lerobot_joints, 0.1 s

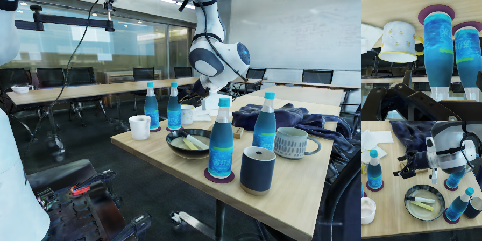R joints -30 37 40 -112 53 138 -125, 622 237 159, 8 83 -56, -100 10 0, 90. Camera 91 -380 325, 60 74 -30, 78 -62 0
{"j1.pos": -29.6, "j2.pos": 37.2, "j3.pos": 40.1, "j4.pos": -112.0, "j5.pos": 53.2, "j6.pos": 137.7, "j7.pos": -125.3, "grip.pos": 100}

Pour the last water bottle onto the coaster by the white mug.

{"j1.pos": -29.5, "j2.pos": 37.5, "j3.pos": 40.1, "j4.pos": -111.6, "j5.pos": 53.1, "j6.pos": 137.9, "j7.pos": -125.3, "grip.pos": 100}
